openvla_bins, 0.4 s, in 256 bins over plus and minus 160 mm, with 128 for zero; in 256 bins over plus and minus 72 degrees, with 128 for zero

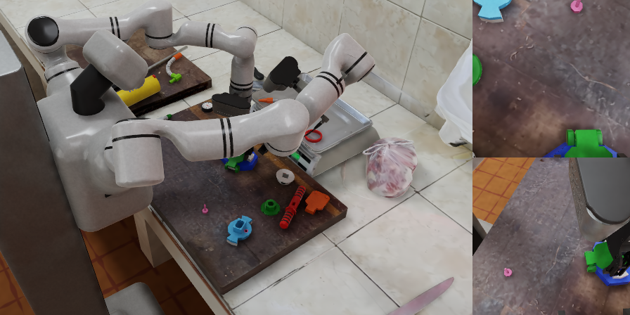R 80 -37 1189, -43 46 77, 50 -59 64, 58. L -1 -15 1363, -6 80 60, -90 -30 31, 59. Camera 1010, 0 -73 -68

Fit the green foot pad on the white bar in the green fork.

128 128 128 128 128 128 241 128 133 133 128 128 129 149
